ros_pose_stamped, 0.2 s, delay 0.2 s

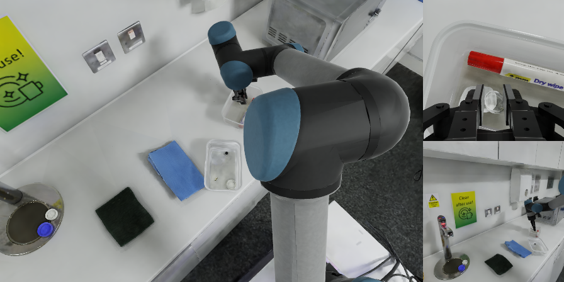R 622 -246 42, -23 -20 -95, -65 76 -1, 17. Camera 229 211 832, 37 -29 -88, -63 -78 -1
pose: {position: {x: 0.6215, y: -0.2458, z: 0.0423}, orientation: {x: 0.341, y: -0.927, z: 0.057, w: 0.144}}
gripper: {position: 0.0173}

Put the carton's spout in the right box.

pose: {position: {x: 0.6204, y: -0.2438, z: 0.0375}, orientation: {x: 0.341, y: -0.927, z: 0.055, w: 0.146}}
gripper: {position: 0.0002}
